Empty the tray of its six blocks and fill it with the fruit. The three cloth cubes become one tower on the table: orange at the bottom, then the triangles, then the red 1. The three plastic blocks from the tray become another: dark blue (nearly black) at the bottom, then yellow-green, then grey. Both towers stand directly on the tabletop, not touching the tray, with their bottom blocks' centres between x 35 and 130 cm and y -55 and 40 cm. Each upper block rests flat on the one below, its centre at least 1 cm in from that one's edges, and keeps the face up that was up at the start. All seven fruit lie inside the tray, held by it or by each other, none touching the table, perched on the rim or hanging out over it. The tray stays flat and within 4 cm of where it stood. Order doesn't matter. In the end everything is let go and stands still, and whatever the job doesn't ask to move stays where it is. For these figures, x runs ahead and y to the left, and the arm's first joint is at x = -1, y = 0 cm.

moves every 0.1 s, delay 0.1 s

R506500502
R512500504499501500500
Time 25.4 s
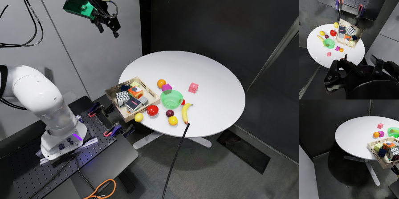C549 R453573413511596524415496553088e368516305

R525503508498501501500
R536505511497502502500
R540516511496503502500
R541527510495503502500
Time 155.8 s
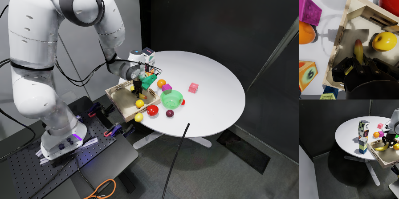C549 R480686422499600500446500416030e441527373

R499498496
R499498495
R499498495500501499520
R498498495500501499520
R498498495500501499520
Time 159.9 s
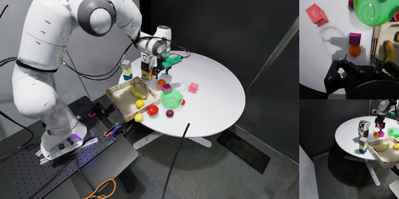C549 R522665448502600500415502447089e448537378

R504522506500502503500
R504522506501502502500
R504522506501502502500
R504519506
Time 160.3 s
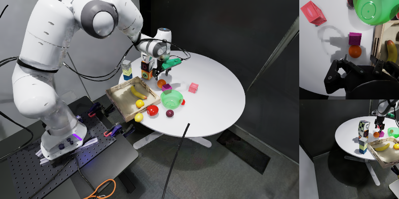C549 R521668448501600499415501447089e449539379

R505517506
R506514507
R506513507
R506513507
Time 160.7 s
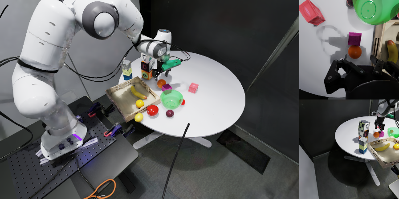C549 R521669448501600499415500447089e449540379

R505513506
R504512505
R504509504
R503505503
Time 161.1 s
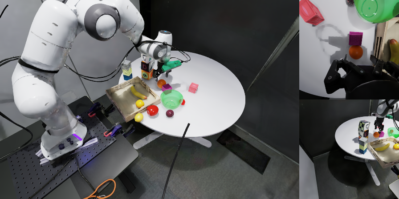C549 R522672449500600500414500449089e450541380

R502501501
R501498500
R499497499
R498498499
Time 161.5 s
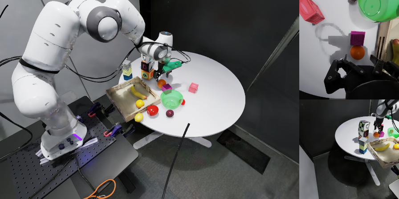C549 R523673450500600500414500449089e450543381

R498498498
R498498498
R498498498
R498498498
R498498498
R498498498
R499504500
R501510502501500499500
R501516502
R501522502
R501527502
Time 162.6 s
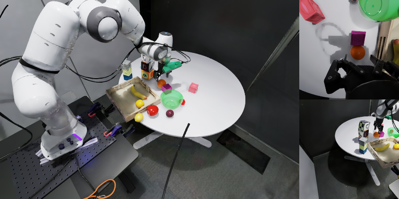C549 R523675450501600501414501448089e451544381

R501529502
R502529502
R504529502
R504525502
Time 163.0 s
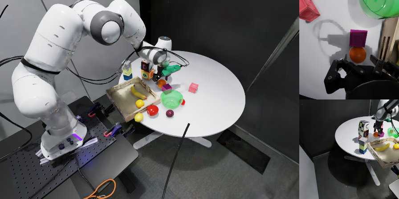C549 R522682449500600501414501448089e452547382

R504521502
R504515503499500500500
R503511503
R504508503
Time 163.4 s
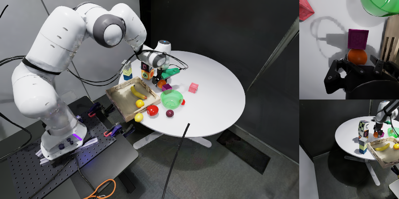C549 R521686449500600501414500449089e453549383

R504507503
R504506503499500500460
R504506503499500500460
R504506503499500500460
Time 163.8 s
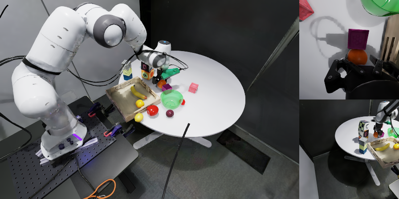C549 R521686449500600501414500449077e453549383

R504506502499500500460
R503506501499500500460
R502506500499500500460
R501506500499500500460
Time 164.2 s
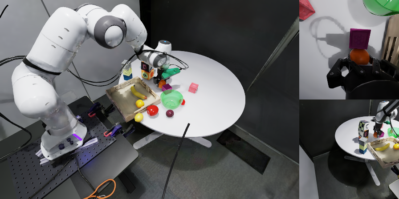C549 R522686450500600501414500448068e453550383

R501506500499500500460
R501506500
R501506500
R501506500
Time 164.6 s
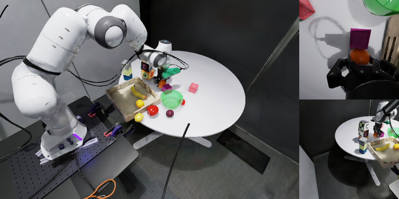C549 R522686450499600500414499448068e453550384

R501506500
R497501500
R493496500499500501490
R488484503498501501490
R484472506498503501490
R472458501498507501490
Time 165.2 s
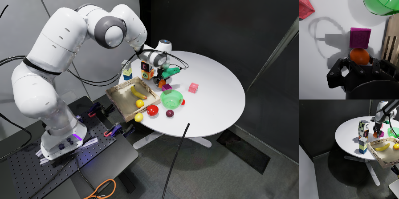C549 R521685451499600500414498448068e452549384

R463446493499510500490
R455448479499511500490
R449455467499512501490
R447463459499512501490
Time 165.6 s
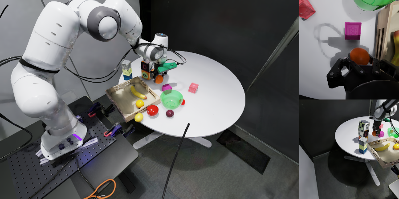C549 R513675452499600499411498455068e447541383

R447472456500512500490
R448477456501512499490
R448481456502512499490
R448483456502512498490
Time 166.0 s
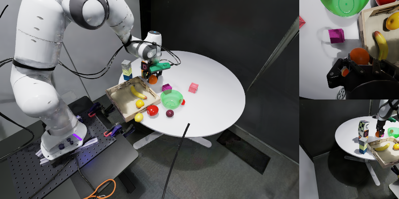C549 R502671442498600498407497464068e440530378

R449484456502512498490
R449484457502512498490
R449486457502512498490
R449487457502512498490
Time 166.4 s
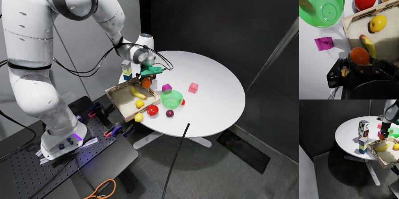C549 R490670432498600498404498474068e434523373

R450489458502512498490
R451492458502511498490
R451496459502511498490
R452498460503511498490
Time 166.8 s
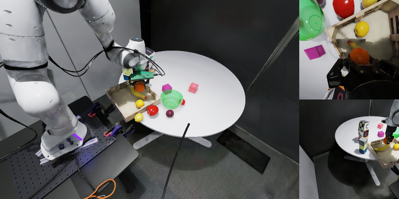C549 R480672424498600498402498482068e429519370

R459506465503511498490
R466510471502510498490
R474511478502509499490
R479511483502508499490
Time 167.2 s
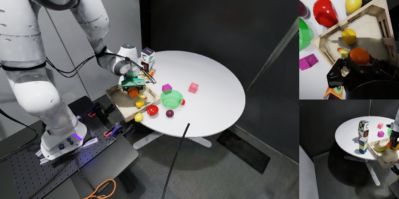C549 R469677415499600499400499491068e427517369

R484508488502507499490
R488508492502505499490
R491507494502504499490
R492506496502503499490
